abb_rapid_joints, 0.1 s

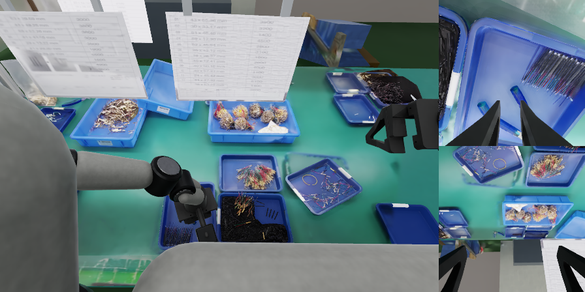R joints 48 79 110 -140 23 -68 -91, 320 -242 410, 54 3 -84, -3 100 2, 90. L joints -52 51 -92 -110 -47 -2 -57, 329 118 68, -1 2 -100, -36 93 2, 19. Torso joints 680. Base. Camera 62 58 665, 68 0 -74, 1 -100 1
T_ROB_R: MoveAbsJ [48.4,79.3,109.9,-140.2,23.1,-67.6,-91.0], vmax, fine, tool0;
T_ROB_R: g_MoveTo 89.5;
T_ROB_L: MoveAbsJ [-52.2,50.8,-91.5,-110.3,-46.6,-1.7,-56.6], vmax, fine, tool0;
T_ROB_L: g_MoveTo 19.0;
Set_torso [680.0];
Set_base [0.0,0.0,0.0];

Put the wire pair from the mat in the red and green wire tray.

T_ROB_R: g_MoveTo 89.4;
T_ROB_L: MoveAbsJ [-53.3,49.3,-93.7,-110.8,-50.6,-6.4,-56.6], vmax, fine, tool0;
T_ROB_L: g_MoveTo 19.9;
